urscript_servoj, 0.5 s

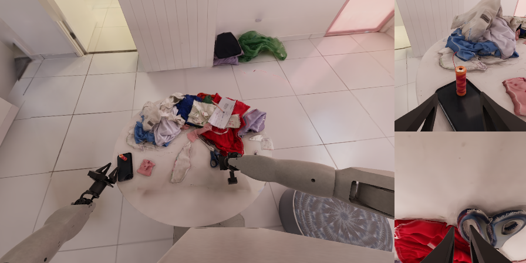R joints -36 -38 88 93 76 19 55, 423 -83 33, 25 3 -97, -11 99 0, 17. L joints -18 55 -28 -66 59 -45 23, 398 519 70, 92 -34 -18, -35 -94 -1, 51. Torso joints -226. Base. Head 0 62. Camera 162 60 894, 47 2 -88, 0 -100 -2
servoj([-0.6353, -0.6710, 1.5396, 1.6277, 1.3242, 0.3262, 0.9541]) # right
rq_move(206) # right
servoj([-0.3156, 0.9617, -0.4923, -1.1488, 1.0331, -0.7855, 0.4035]) # left
rq_move(111) # left
set_torso([-0.226])
set_base([0.000, 0.000, 0.0000])
set_head([0.0000, 1.0807])

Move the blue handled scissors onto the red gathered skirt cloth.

servoj([-0.6353, -0.6729, 1.5348, 1.6279, 1.3241, 0.3213, 0.9541]) # right
rq_move(201) # right
rq_move(109) # left
set_base([0.000, 0.000, -0.0003])
